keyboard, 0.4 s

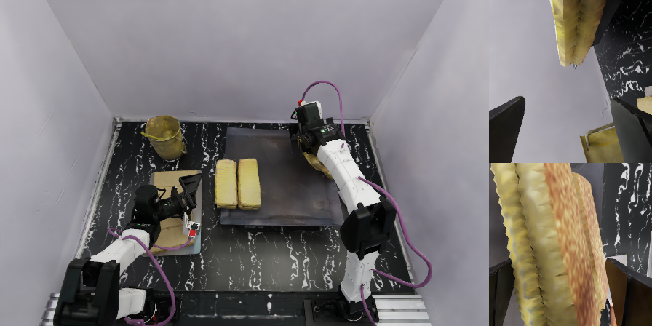R 260 780 566, 27 74 62, 95 -32 -2, 88. L -133 826 432, 82 24 52, -26 97 -4, 87. Camera 985, 2 85 53, 100 -3 0

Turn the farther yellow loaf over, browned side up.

R> d3 x1
